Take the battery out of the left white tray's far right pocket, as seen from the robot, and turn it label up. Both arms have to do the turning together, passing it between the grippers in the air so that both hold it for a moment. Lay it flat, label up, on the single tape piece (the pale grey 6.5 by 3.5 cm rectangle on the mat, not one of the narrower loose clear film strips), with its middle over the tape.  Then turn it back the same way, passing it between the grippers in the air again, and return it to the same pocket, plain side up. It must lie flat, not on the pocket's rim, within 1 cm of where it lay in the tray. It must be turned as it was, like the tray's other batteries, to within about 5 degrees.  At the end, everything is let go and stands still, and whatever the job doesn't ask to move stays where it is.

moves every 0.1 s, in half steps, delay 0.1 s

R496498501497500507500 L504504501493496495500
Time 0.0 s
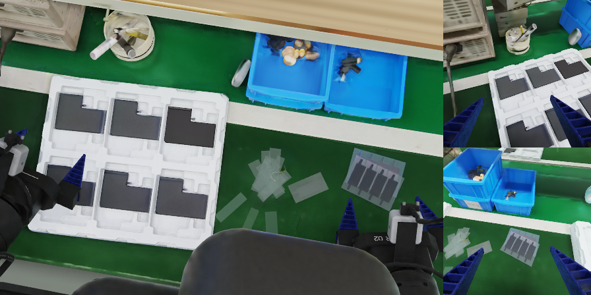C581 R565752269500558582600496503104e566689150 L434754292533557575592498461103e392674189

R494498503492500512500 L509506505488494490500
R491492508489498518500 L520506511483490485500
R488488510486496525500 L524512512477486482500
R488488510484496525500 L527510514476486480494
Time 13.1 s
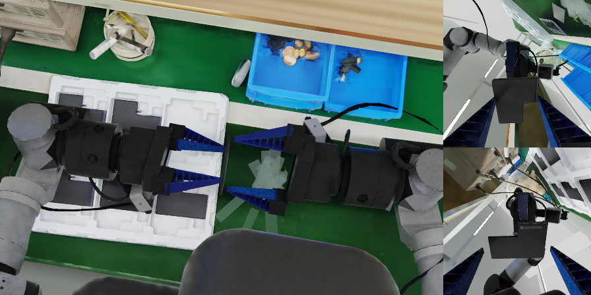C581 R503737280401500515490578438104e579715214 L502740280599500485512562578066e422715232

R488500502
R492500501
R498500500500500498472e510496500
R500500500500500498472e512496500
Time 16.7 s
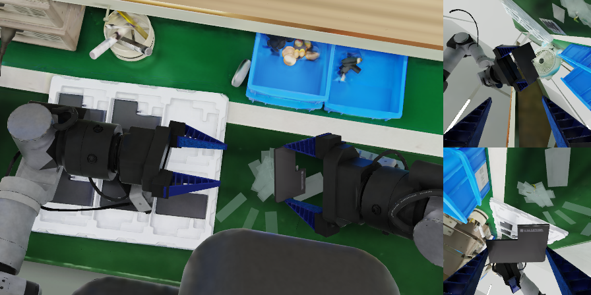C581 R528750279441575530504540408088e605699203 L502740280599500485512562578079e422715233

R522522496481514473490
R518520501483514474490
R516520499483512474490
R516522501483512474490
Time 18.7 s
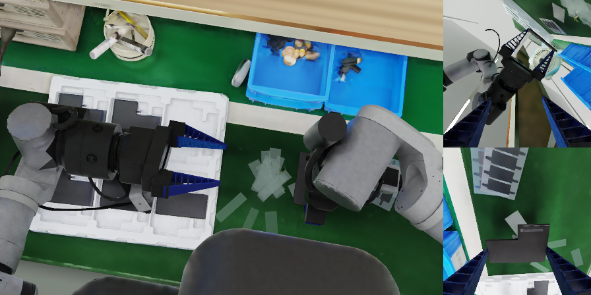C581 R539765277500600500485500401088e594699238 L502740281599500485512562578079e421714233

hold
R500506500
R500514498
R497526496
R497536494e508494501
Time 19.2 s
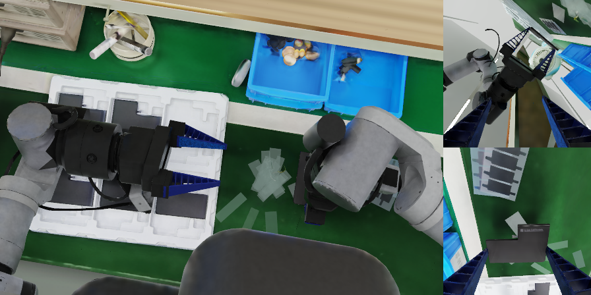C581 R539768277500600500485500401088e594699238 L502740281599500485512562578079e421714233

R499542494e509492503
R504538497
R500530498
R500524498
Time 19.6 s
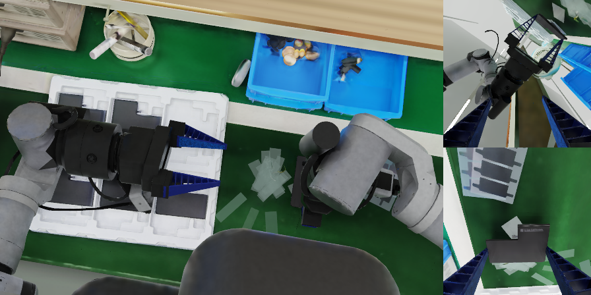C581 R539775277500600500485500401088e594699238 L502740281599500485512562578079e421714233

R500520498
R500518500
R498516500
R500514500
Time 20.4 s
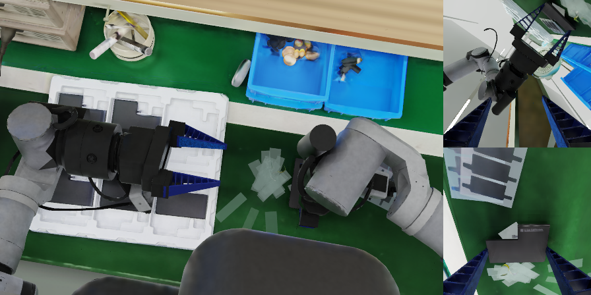C581 R539780277500600500485500401088e593701237 L502740281599500485512562578079e421714233

R500504500
hold
hold
hold
R500502498500498502516
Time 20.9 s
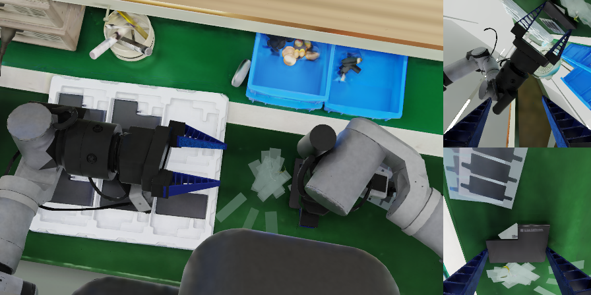C581 R539781277500600500485500401088e593701236 L502740281599500485512562578079e421714233

R500502498500498502516
R500500500500500500512
hold
hold
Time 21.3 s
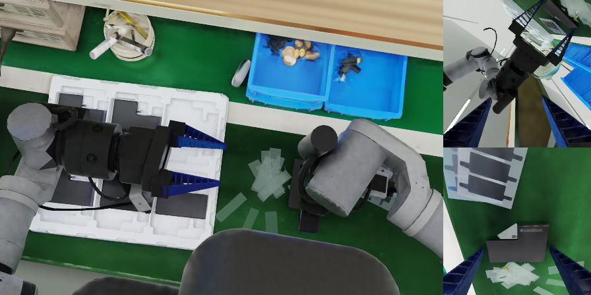C581 R538781277499600500485500401103e593701236 L502740281599500485512562578079e421714233

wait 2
R500494500
R500488500
R500480500
R500472502
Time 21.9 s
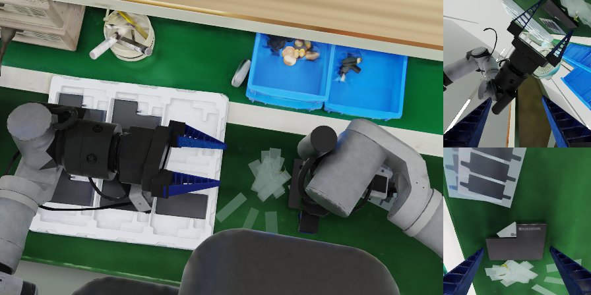C581 R538779276499600500485500401103e594700236 L502740281599500485512562578079e421714233

R500478502
R501486504
R500492502
R500496502
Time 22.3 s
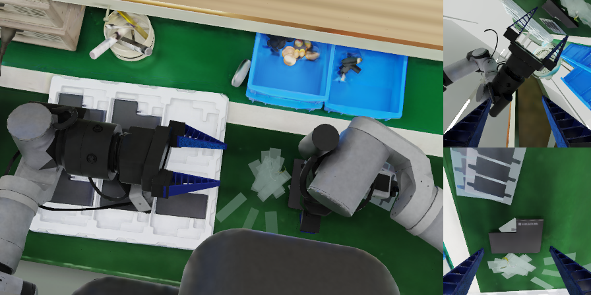C581 R538776276499600500486500401103e594700237 L502740281599500485512562578079e421714233

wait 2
R500506500
R500512502
R502516502
R500518498
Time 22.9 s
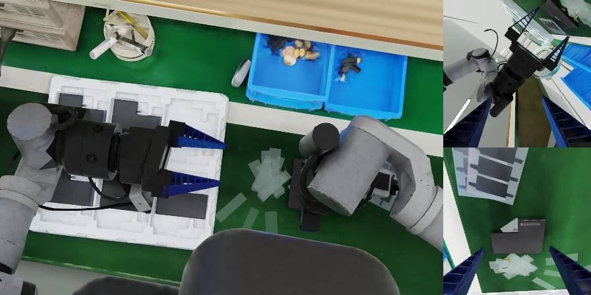C581 R539777277499600500485500401103e594700237 L502740281599500485512562578079e421714233

R500516498
R500514498
R500514500
R500510498
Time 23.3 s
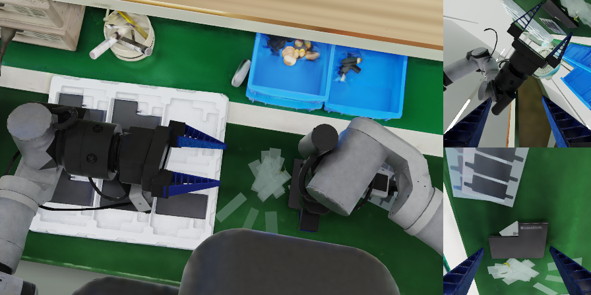C581 R538780277499600500485500401103e594700237 L502740281599500485512562578079e421714233

R500506498
R500506500
R500506500
R500504500
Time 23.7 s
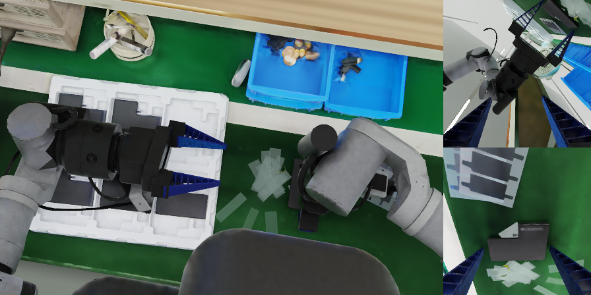C581 R538781277499600500485500401103e593701236 L502740281599500485512562578079e421714233

R500502498500502500473
R500502498500502500473
R500502500500500500484
R500500500500500500489
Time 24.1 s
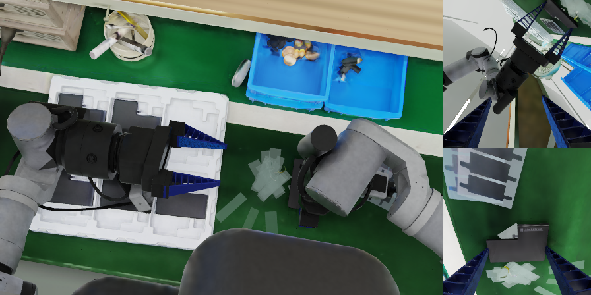C581 R539781277499600500485500401088e593701236 L502740281599500485512562578079e421714233

R500500500500500500489
R500500500500500500489
hold
R500496500
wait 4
R500494500
R500490500
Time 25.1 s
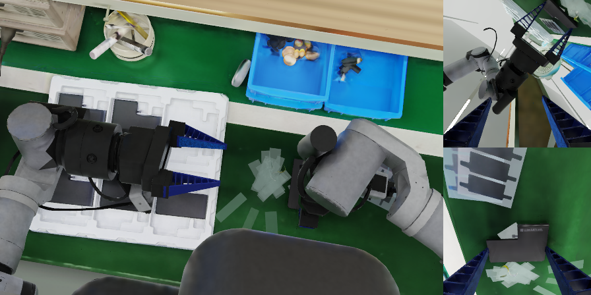C581 R538781276499600500485500401088e594701236 L502740281599500485512562578079e421714233

R500484502505498505490
R498480502510494512490
R496470501516488520490
R492460501521486527490
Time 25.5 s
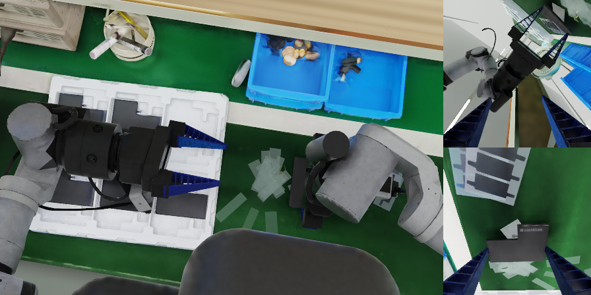C581 R538776277491599507489506401088e599698231 L502740281599500485512562578079e421714233

R490458502521486529490
R490460500521484527490
R486460500521484527490
R486460500521486527490
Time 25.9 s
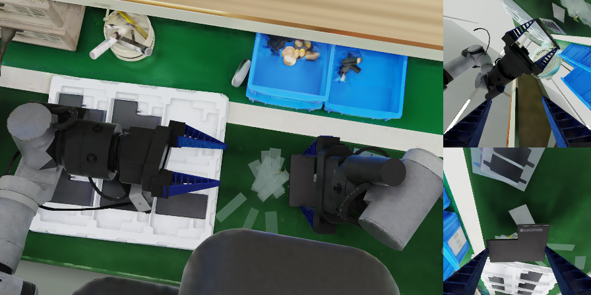C581 R535767277469593520499520402088e609692221 L502740281599500485512562578079e421714233

R484460503521486529490
R484462503521484529490
R484464503521486527490e516480463
R484468503519486525490e511486470
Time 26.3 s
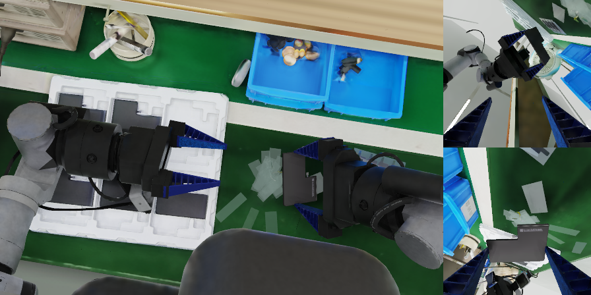C581 R531759278447580529505536407088e615686213 L502740281599500485512562578079e421714233

R480468503519486527490
R483470507519486527490
R483472505517488526490
R481474505517488526490
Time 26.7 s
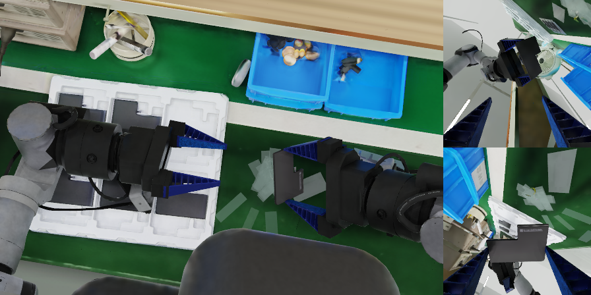C581 R526751278429563531507550414088e615686209 L502740281599500485512562578079e421714233

R477474508519486527490
R477476508519486527490
R477476508517488528490
R475476506515488528490
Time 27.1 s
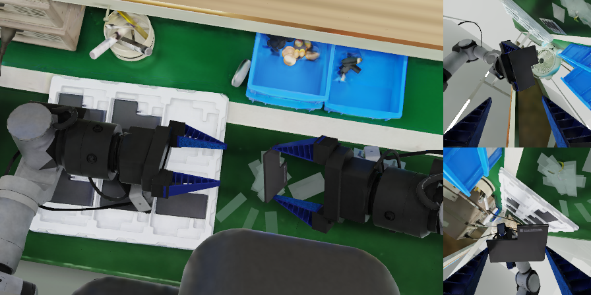C581 R520745279414542529505564423088e609694206 L502740281599500485512562578079e421714233

R475478506515486528490
R475478508517486528490
R473480511517486528490
R471482509515486528490
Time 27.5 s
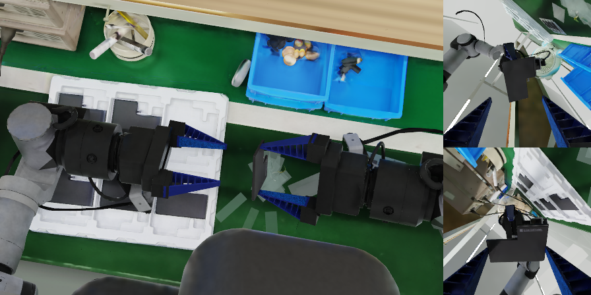C581 R514740279404519522499573432088e600703209 L502740281599500485512562578079e421714233

R479488508512490520490
R489494506506496513490
R493496505504496510490
R490494504506496509490
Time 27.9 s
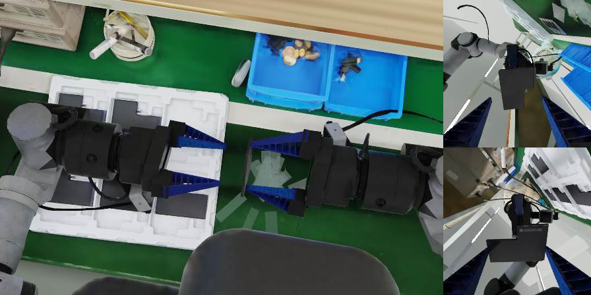C581 R510738280402506517494577436088e594708214 L502740281599500485512562578079e421714233

R492496503505498507490
R494498501503496506490
R494496503503496506490
R494496503
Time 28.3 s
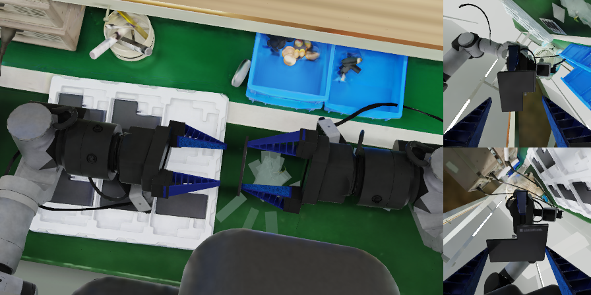C581 R509737281401501515492579439088e591709216 L502740281599500485512562578079e421714233

hold
hold
hold
R494500501
R486502500
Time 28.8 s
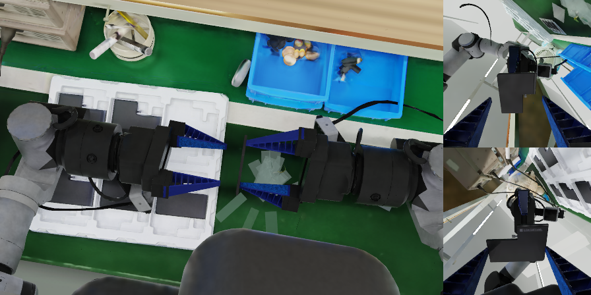C581 R508736281401500515491579439088e590710217 L502740281599500485512562578079e421714233

R482502501
R482502499498500500490
R484500501
R486500500
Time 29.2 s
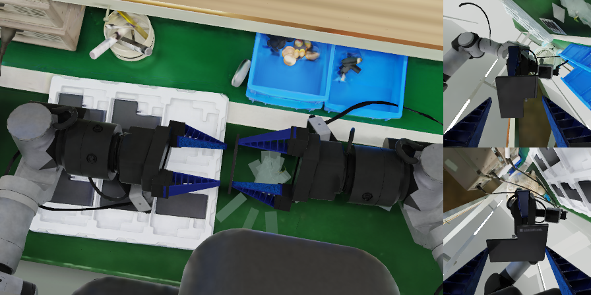C581 R505737281401500515491578438088e589710217 L502740281599500485512562578079e421714233

R488500500
R492500499
R492500499
R490500502
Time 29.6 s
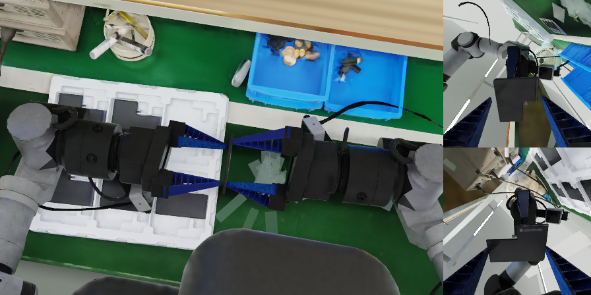C581 R503737281401500515491578438088e588711218 L502740281599500485512562578079e421714233

R490500502
R494500501 L500500500500500500474
L500500500500500500474
L500500500500500500486
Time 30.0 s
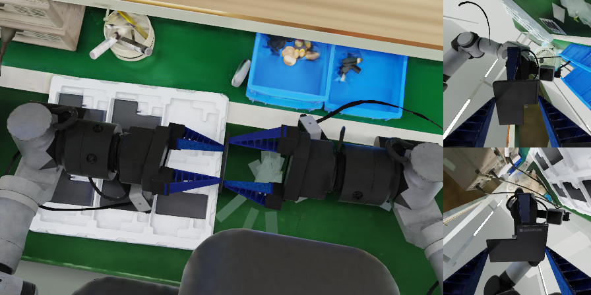C581 R502737281401500515491578438088e588711218 L502740281599500485512562578066e421714233

L500500500500500500489
L500500500500500500489
L502500500500500500489
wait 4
R500500498498500500516
R500500498498500500516
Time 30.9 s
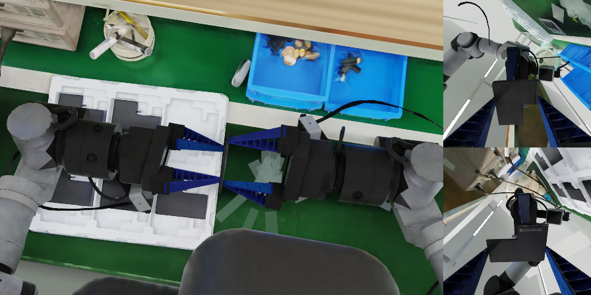C581 R502737281401500515491578438091e588711218 L502740281599500485512562578066e421714233

R500500498500500500512
hold
hold
hold
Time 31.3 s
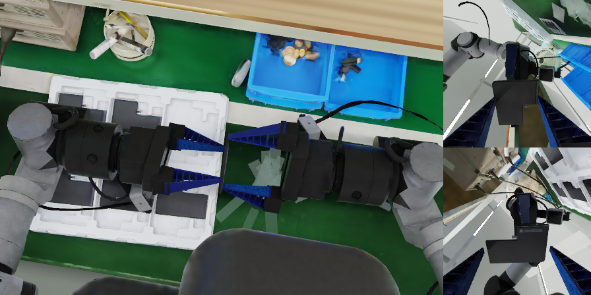C581 R502737281401500515491578438103e588711218 L502740281599500485512562578066e421714233

hold
R504500499 L496502501505502505490
R506500499 L492504501508502509490
R510500500 L484510503515506516490
R514500500 L480518503520508523490
R520500499 L479518508523508528490
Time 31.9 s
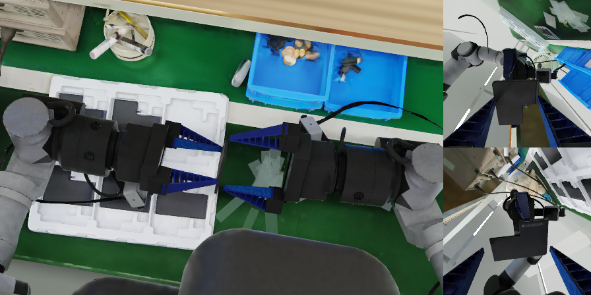C581 R503737281401500515491578438103e588711217 L499743281597513482508555583066e417712234

R522500498 L479518510525508528490
R524500498 L479520510525508528490
R524500498 L482522511521508529490
R522500498 L482522513521508529490
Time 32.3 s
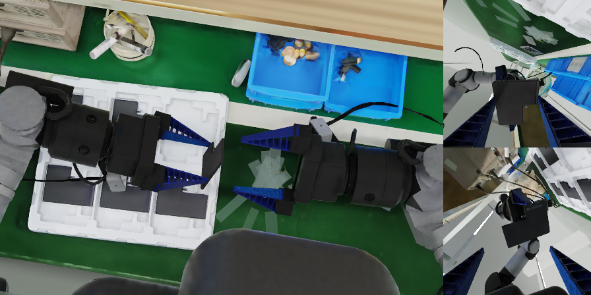C581 R507737280401500515491578438103e590710217 L495748283591537481502542591066e411709236

R522500498 L482524515522508531490
R522500498 L484526515519506529490
R522502498 L485524517519506529490
R520500499 L485526517517508529490
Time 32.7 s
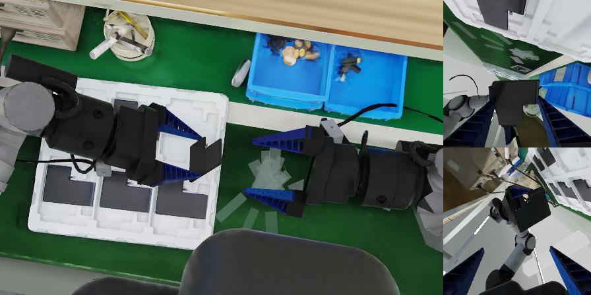C581 R511737280401500515491578438103e592709216 L491755286579559484498529596066e408706239

R520500499 L487524518517508529490
R518500499 L489526520517506529490
R518502499 L489526520517506529490
R516500499 L489526520513508530490
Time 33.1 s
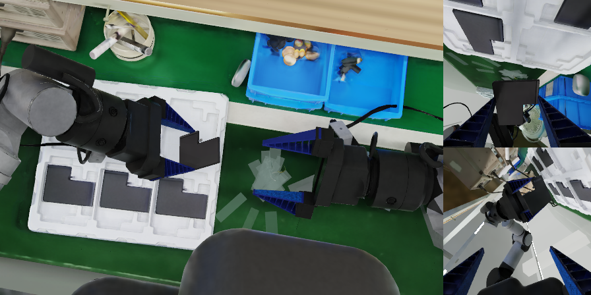C581 R515737279401500515491578438103e593708216 L488761290562577489498516599066e407703244

R514500500 L490526522513508530490
R512500498 L490526522513508530490
R512500498 L491526520511508531490
R510500500 L492524524509508531490
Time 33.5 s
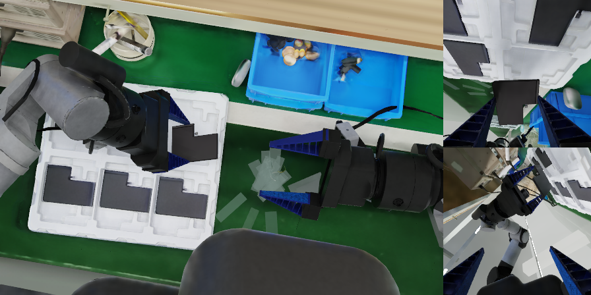C581 R517737279401500515491578438103e594708216 L485767295542590494500507600066e410702251

R510500500 L494524523509508531490
R508500501 L494524523509508531490
R506498501 L495520519507508527490
R504498501 L496512515503504518490
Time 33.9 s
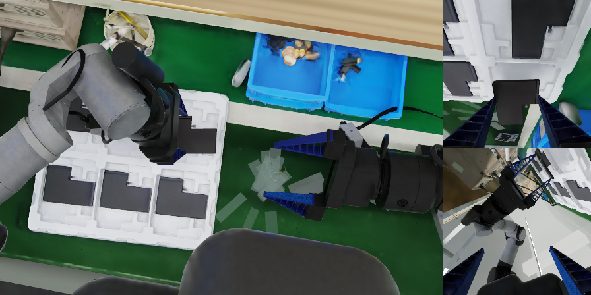C581 R518737279401500515491578438103e594708216 L484772299521598498505501600066e416702259

L496510513503504516490
L496512513503504518490
L500508510502504514490
L497506509502504510490
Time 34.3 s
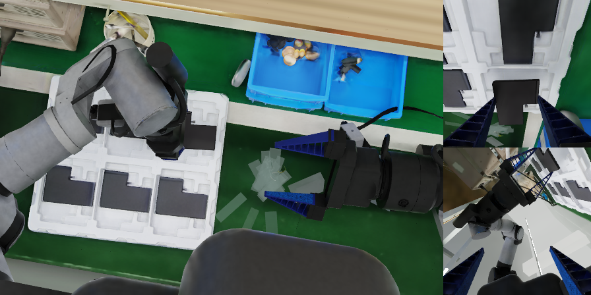C581 R519737279401500515491578438103e594707215 L484774301511599499508500600066e421702263

L495506509502502510490
L497506509502502512490
L498506511502504512490
L499504506501502506490
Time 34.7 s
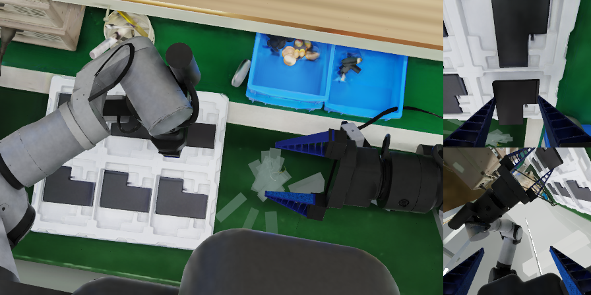C581 R519737279401500515491578438103e594707215 L483776303503600500510500600066e425701266

L497502505501500504490
L497502505499502506490e503486518
L499500504e503486516
L497500507
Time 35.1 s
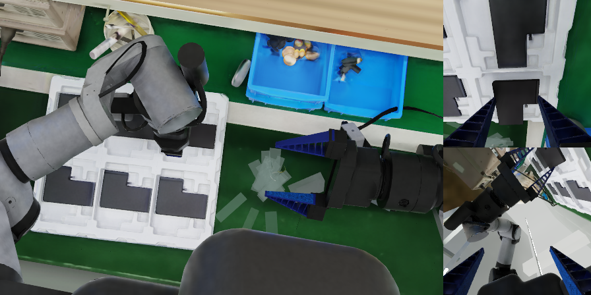C581 R519737279401500515491578438103e594707215 L483776303500600499511501599066e426700268

L497500505
L496500503
L496500503
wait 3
L498504502
L498510502
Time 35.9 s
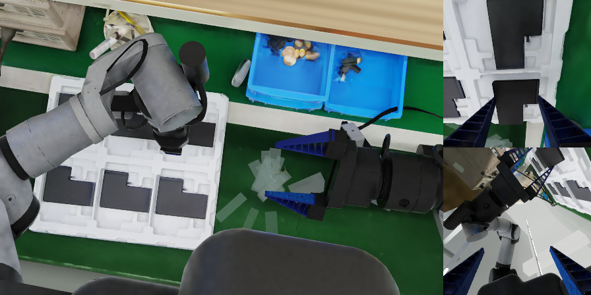C581 R519737279401500515491578438103e594707215 L483776304500600500511500599066e427700268

L498512500
L500510498
L499510496
L499510496
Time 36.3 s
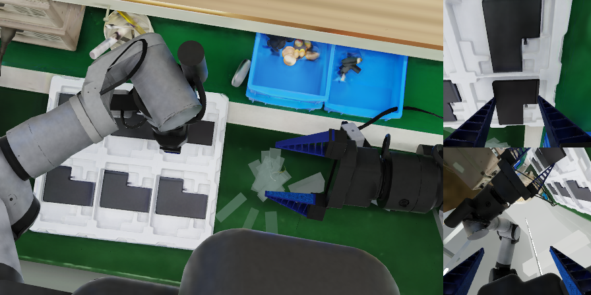C581 R519737279401500515491578438103e594707215 L482778304500600500511500599066e427700268

L499510496
L502510498
L502510498
L501510496
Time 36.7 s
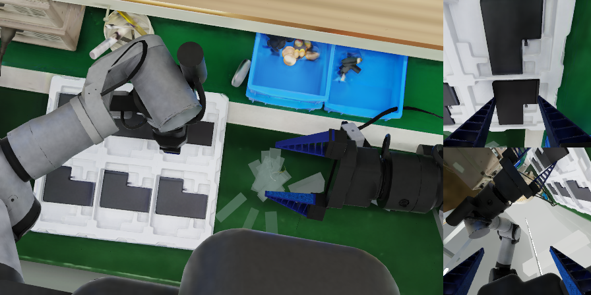C581 R519737279401500515491578438103e594707215 L482780304500600500511500599066e427700268

L501506496
L501504496
L502504498
L502504498
